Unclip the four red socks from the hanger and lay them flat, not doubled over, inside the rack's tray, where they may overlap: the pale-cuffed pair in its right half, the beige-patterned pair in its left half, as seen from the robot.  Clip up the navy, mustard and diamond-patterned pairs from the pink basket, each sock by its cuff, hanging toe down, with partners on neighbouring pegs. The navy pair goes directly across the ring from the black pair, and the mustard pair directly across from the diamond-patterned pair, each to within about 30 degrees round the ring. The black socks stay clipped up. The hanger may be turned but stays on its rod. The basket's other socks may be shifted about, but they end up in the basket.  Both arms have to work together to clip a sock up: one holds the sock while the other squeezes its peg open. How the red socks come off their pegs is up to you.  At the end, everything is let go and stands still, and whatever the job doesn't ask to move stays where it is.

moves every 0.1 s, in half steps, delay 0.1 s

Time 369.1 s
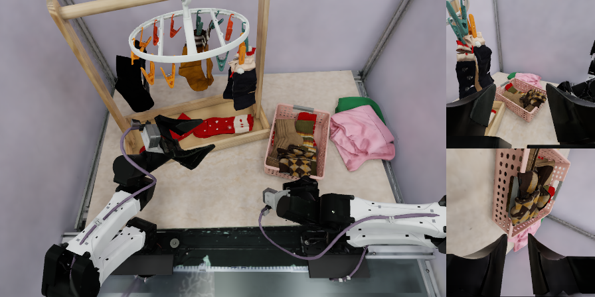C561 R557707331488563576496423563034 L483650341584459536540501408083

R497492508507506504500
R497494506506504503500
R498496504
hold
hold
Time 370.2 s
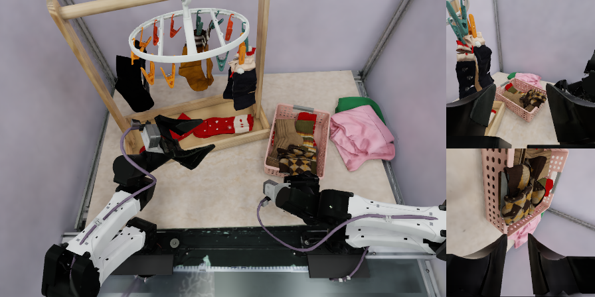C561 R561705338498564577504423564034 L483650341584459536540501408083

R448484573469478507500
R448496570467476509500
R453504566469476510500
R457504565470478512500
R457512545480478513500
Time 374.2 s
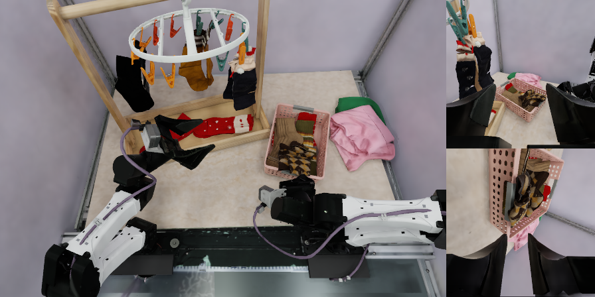C561 R554705331490560579499420561034 L483650341584459536540501408083

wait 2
R491514511511512498500
R484528521520522495500
R482528519520522495500
R478528523523524501500
R478516523525524509500
R478510526528526515500
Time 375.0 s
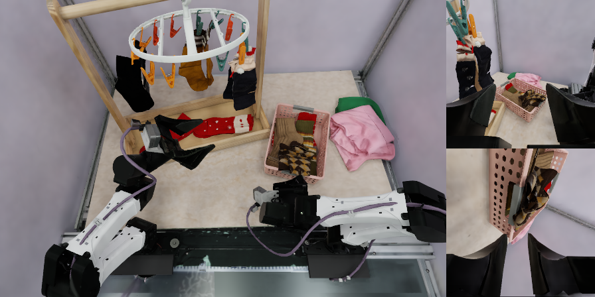C561 R553711333504555584495416555034 L483650341584459536540501408083

R484508526521520511500
R488502528515514513500
R488492528511508517500
R489494527507504513500
R491496525504500507500
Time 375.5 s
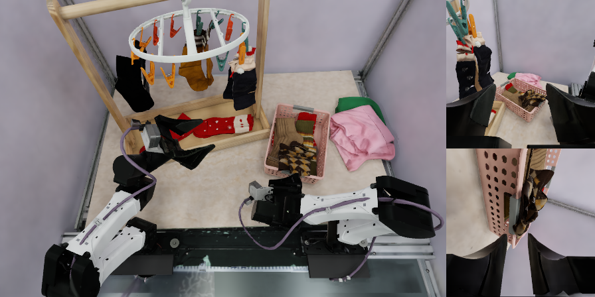C561 R552714337510547588502412547034 L483650341584459536540501408083

R492496527504500504500
R492496521
R491496514
R491494508
R493496507
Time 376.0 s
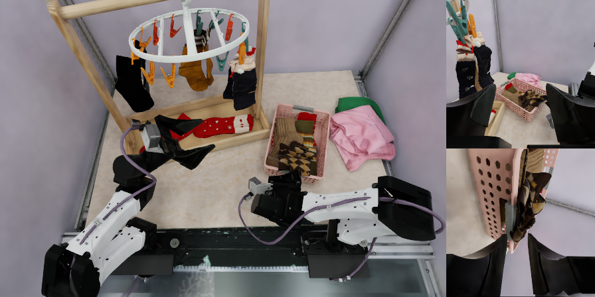C561 R551714340510546588503411546034 L483650341584459536540501408083

R494496505
R496496504
R497496503
R497498503
hold
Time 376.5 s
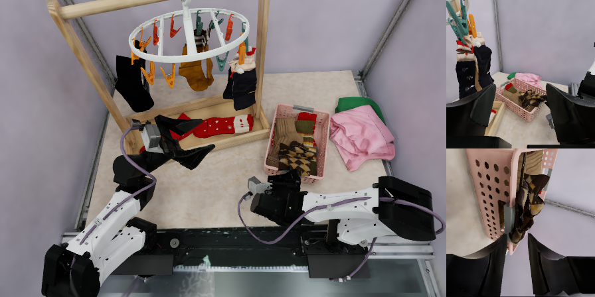C561 R551713340509546588504411545034 L483650341584459536540501408083

hold
hold
hold
R498500507
R500500514
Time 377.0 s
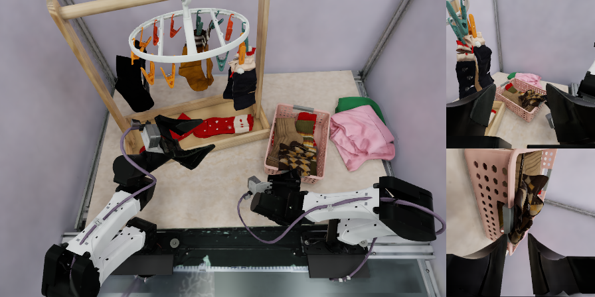C561 R551713340509545589504411545034 L483650341584459536540501408083

R500502514
R497502508
R496496504
R497490503
R498484507
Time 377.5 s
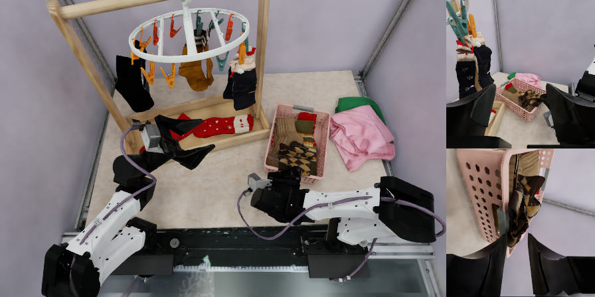C561 R551712343510544589504410544034 L483650341584459536540501408083

R498480510
R498482513
R497484514
R491488511
R488490508497496503500
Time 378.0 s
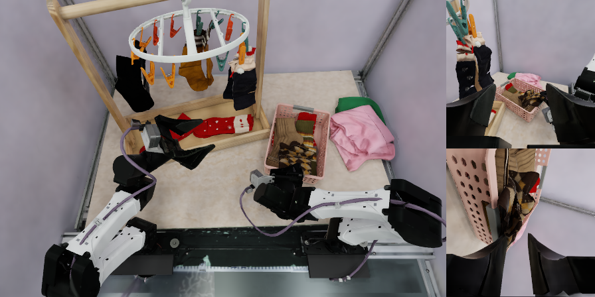C561 R554710344512545589504411545034 L483650341584459536540501408083

R484492504497496506500
R484494504497496506500
R484494504498498507500
R484494504498498507500
R486492505500498506500
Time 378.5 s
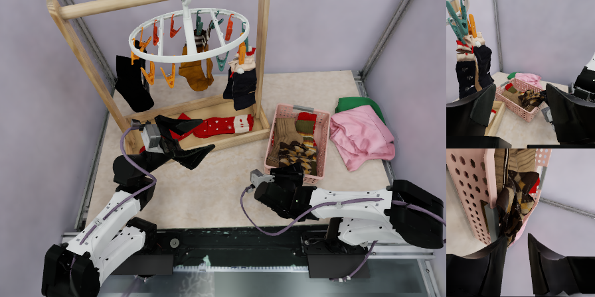C561 R553710345511545588503411545034 L483650341584459536540501408083

R489494502
R494498503
hold
hold
hold
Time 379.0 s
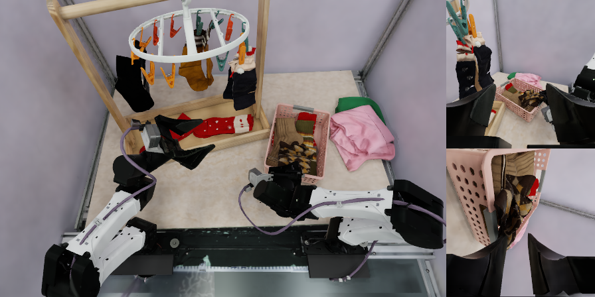C561 R551709345509546588504411546034 L483650341584459536540501408083

hold
hold
R501502499500500500490
R500506497500500500490
R502510496500500500483
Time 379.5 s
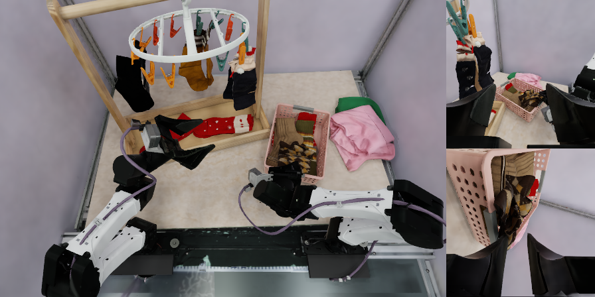C561 R551709345509546588505411546025 L483650341584459536540501408083

R502512496500500500490
R503516494499500499486
R504520493499502499492
R506522492499502499487
R506522492499502499493
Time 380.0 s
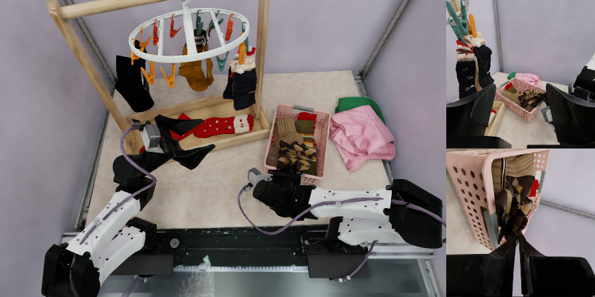C561 R551709345509546588505411545006 L483650341584459536540501408083

R507518493
R507516493
R507514493
R509514492
R509514492
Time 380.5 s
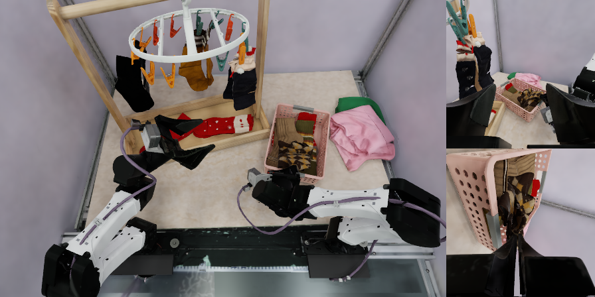C561 R551710345509546588506411545004 L483650341584459536540501408083

R509514492
R507512493
R506506497
R504502499
hold
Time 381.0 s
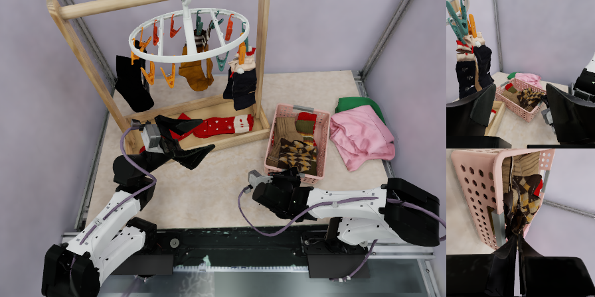C561 R551712344509546588506411546004 L483650341584459536540501408083

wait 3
R499502484506500497497
R495504472509500497497
R497504473509500497497
R501508472506502497497
R502508473503502500497
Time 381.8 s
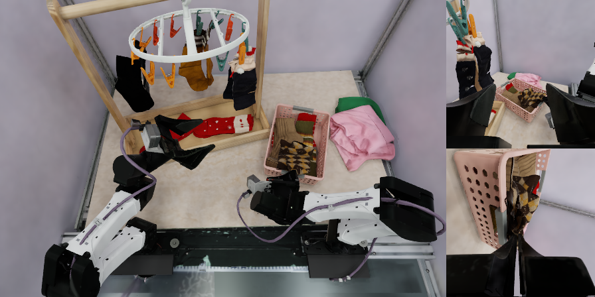C561 R550712341509541591504409541004 L483650341584459536540501408083

R500510470501502499497
R498508474500500500497
R498506486
R496504493494502503497
R496504496493502504514
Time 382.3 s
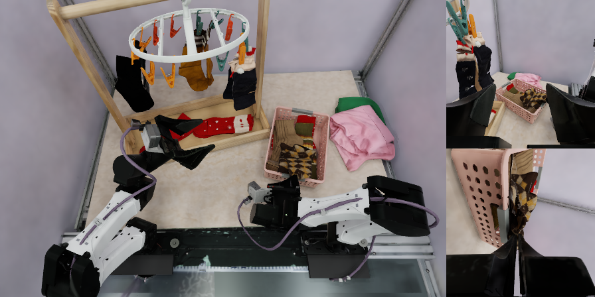C561 R551712337510536593503407536004 L483650341584459536540501408083

R494504497493500501512
R492502497493500501511
R490498498
R490496501
R494498500
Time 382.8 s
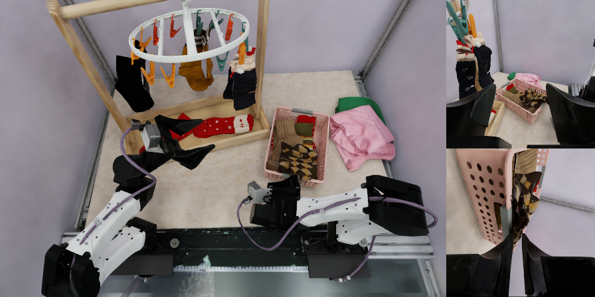C561 R551713337510539592504408539015 L483650341584459536540501408083

R501500504
R507502510
R507502510
R509504513
R516508515
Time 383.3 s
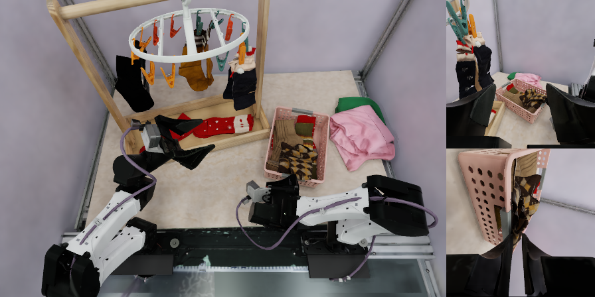C561 R550713337509540591504408540015 L483650341584459536540501408083

R517508512
R514506509
R507504504
R508504503501500499485
R511506503501500499485
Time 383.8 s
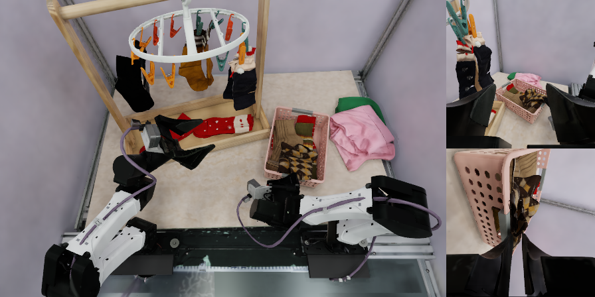C561 R550713339509540591504408540012 L483650341584459536540501408083

R511506503501500499491
R510504502
R504502502
hold
hold
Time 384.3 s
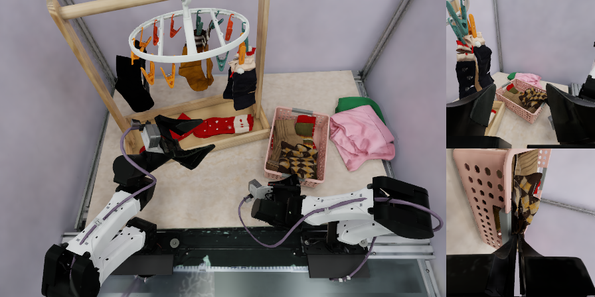C561 R551714339509540591503408539004 L483650341584459536540501408083

hold
hold
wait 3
R508472512
R513446523
R515430530
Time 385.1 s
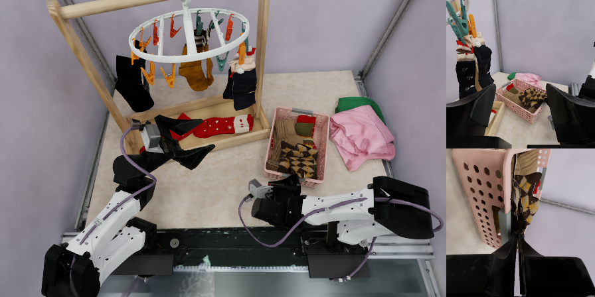C561 R553712340510539591504408539004 L483650341584459536540501408083

R513418534
R504416537496494496497
R500410538496494496497
R499402540496492496497
R499402537496492493497
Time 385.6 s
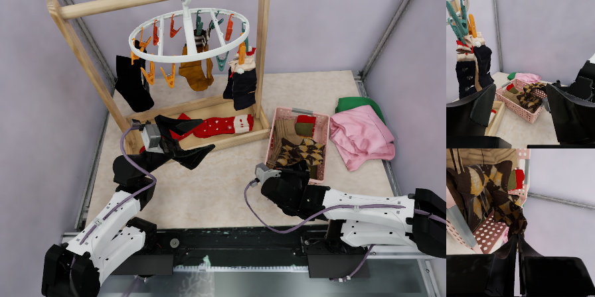C561 R557699346511538592508408538004 L483650341584459536540501408083

R503402535496492493497
R499424525496492493497
R498422521495490494497
R498418518495490494497
R499402520496492496497
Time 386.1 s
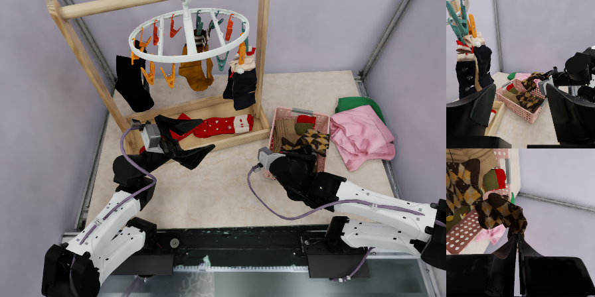C561 R558685352511539592506408538004 L483650341584459536540501408083

R500416514499494499497
R496416507499494499497
R494416503496494498497
R491402503496494498497
R476412501488496514497
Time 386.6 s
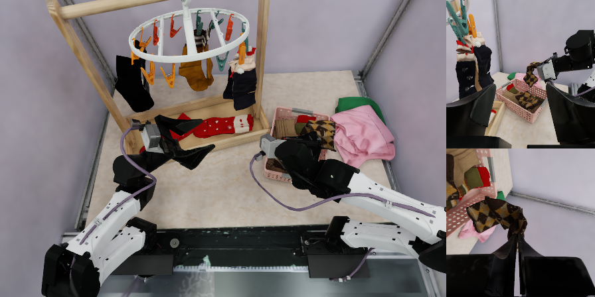C561 R558667355511538592506408538004 L483650341584459536540501408083

R461436496478496523497
R445462491471498536497
R437480485465500544497
R433494478463500548497
R433492475461500552497
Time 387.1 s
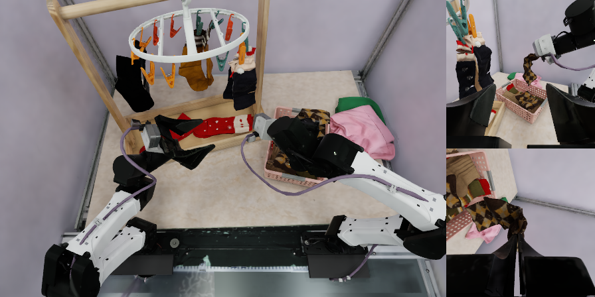C561 R550656356504550586521415549004 L483650341584459536540501408083

R432492474463500554497 L514502498515494505500
R429490474461500555497 L527506494529490511500
R426490473461502555497 L538508494542484516500
R426488473460502557497 L541512500547478519500
R426488473460502557497 L536518510552470520500
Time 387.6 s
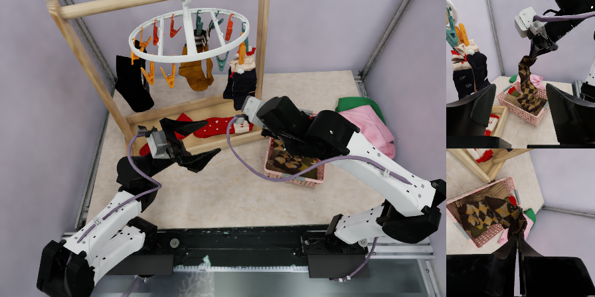C561 R537653354488565575545436562004 L489649338586458529539517410083

R427486475460502557497 L536520513552468520500
R426484473461502555497 L535522514553466522500
R423482473461502555497 L534520512553466522500
R425482472463500554497 L529516511553468519500
R432482474464500550497 L524512511548470516500
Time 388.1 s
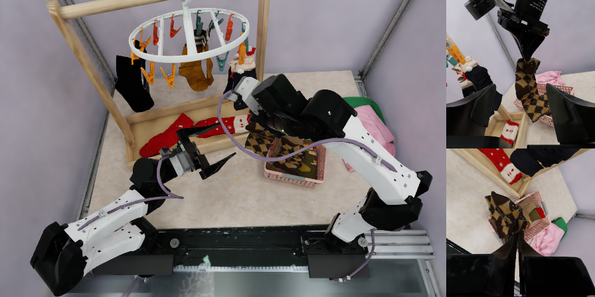C561 R525651352471573562562465570004 L498653337588460527545547424083

R441482475470500544497 L517506512542474513500
R455484479479498533497 L507500510531478507500
R462484480482498528497 L503496509528482504500
R465482483484498526497 L504494504524484502500
R464478487486498526497 L506498503523488504500
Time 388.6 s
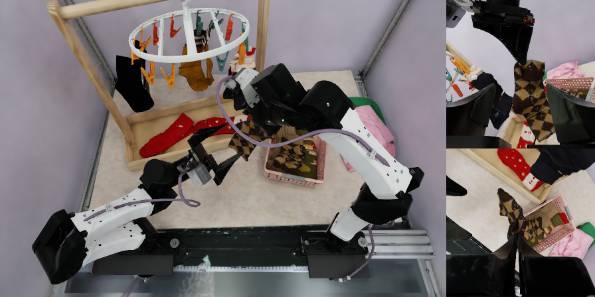C561 R519651350460574554567484572004 L502655338588461528547563439083

R465480489486498526497 L506498500521488502500
R466480488488498525497 L504496502521488502500
R465476489488498525497 L506496500521490502500
R468474492489498524497 L504498499518490502500
R472476493494498520497 L500496500514492500500
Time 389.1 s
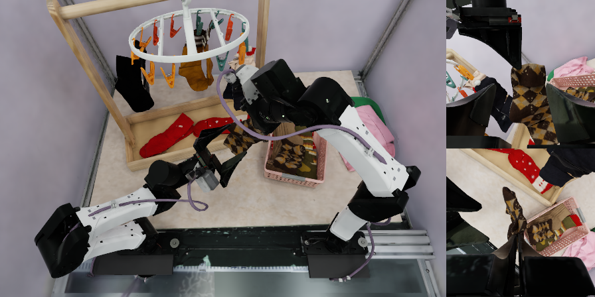C561 R515650349454574549569495572004 L504655337588462527547571447083

R479482492495498515497 L497494500510494499500
R485484492497498511497 L494494503506496497500
R485482492497498511497 L494496503503496497500
R486482494498496510497 L496496501
R486482494500496511497 L496498501
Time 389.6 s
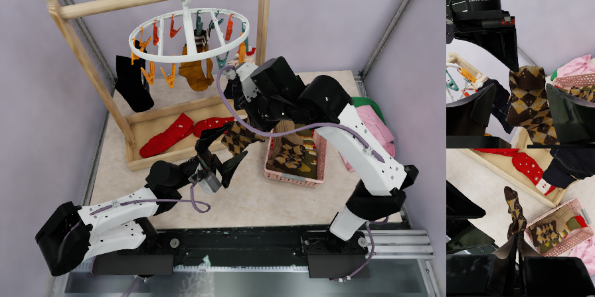C561 R514650349453574548570497572004 L505655337588461527547573450083

R489486494500496508497
R492490494498498507497
R494490497
R497492500
R499496501
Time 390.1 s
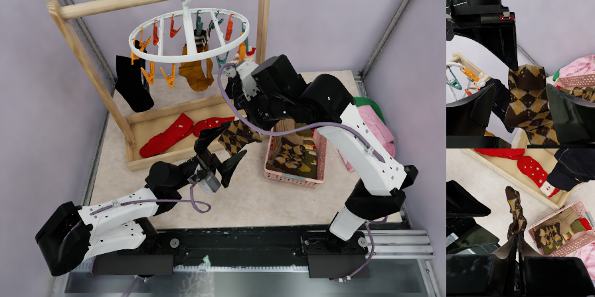C561 R512648348449572547569501573004 L504654338587460528549572451083

hold
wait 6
L514508509
L524514516
L530516521
L525502518
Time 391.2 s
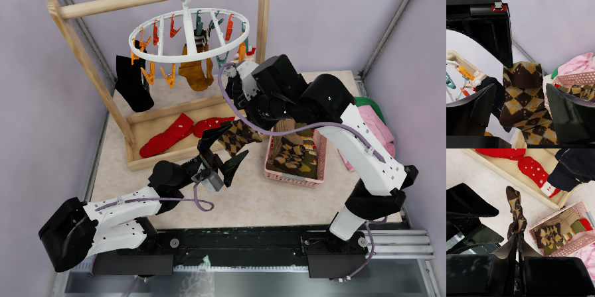C561 R512648348449572547568502573004 L506659339588463528547573449083

L514480509506500492500
L508464506509500489500
L510456507510500488500
L512456510509500489500
L514460512507500490500
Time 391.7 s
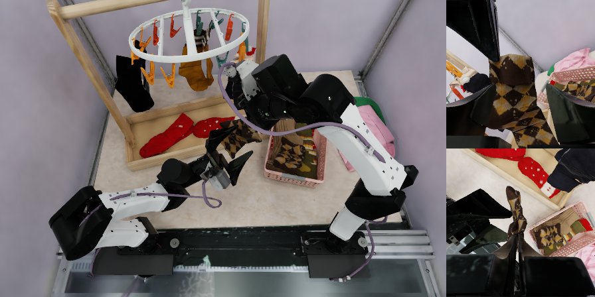C561 R512648348449572547569501573004 L509663342589465529545573448083

L512462513507500490500
L510464510507500490500
R497500497 L505464506507500493500
R496502496 L503466503507500493500
R495500494 L501466501507500493500
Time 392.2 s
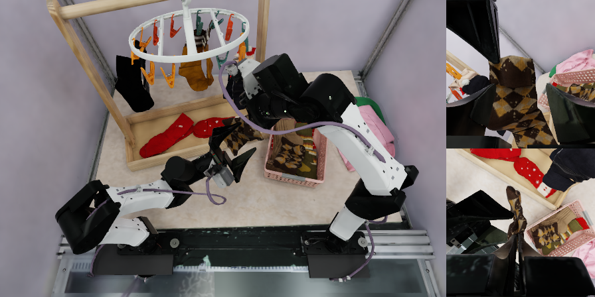C561 R513648350451572549570500571004 L511662344589464529546572449083

R495502494 L501466501506500495500
R496502496 L501466501504500493500
R497502494 L501468501504500493500
R496504493 L500478500504500496500
R497504491 L500492500
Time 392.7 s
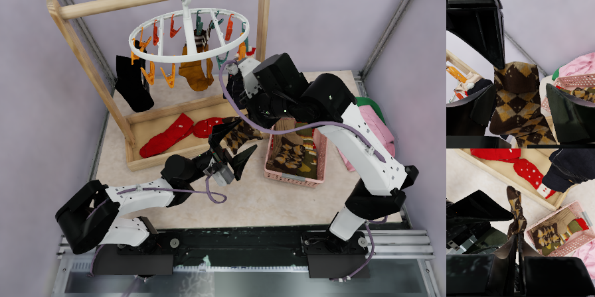C561 R513648350449571549570501572004 L512658344588461528548572451083

R503504497
R507504502
R507504504502504496497
R507504504502504496497
R507504504502504496497
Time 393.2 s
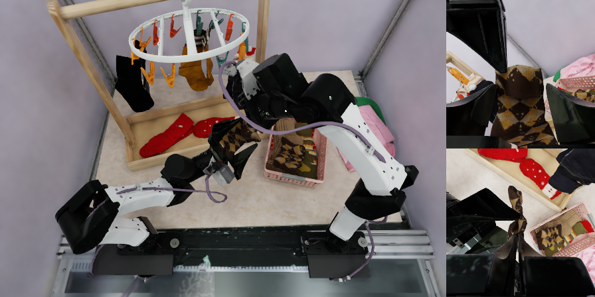C561 R512648348447571546568503573004 L512658344587460528549572451083

R507504504
R506504503
R504504502
R503504500
R503504500
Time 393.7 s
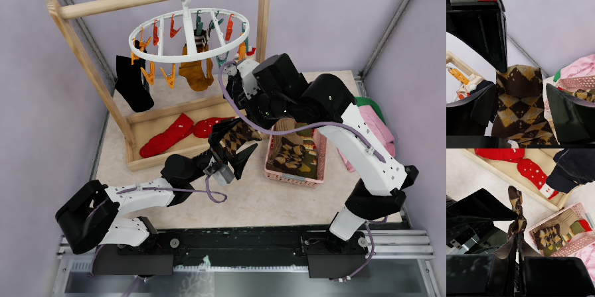C561 R512648349449571548569501572004 L512658344587460528549572451083

R501504499
R501504499
hold
hold
hold
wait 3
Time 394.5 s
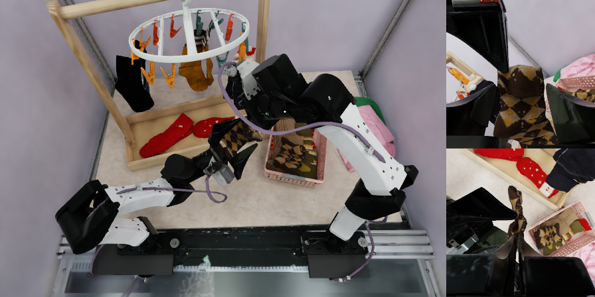C561 R513648349449572548569501572004 L512658344587460528549573451083

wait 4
L499498501
L497496503
L497496500
L499496499
hold
hold
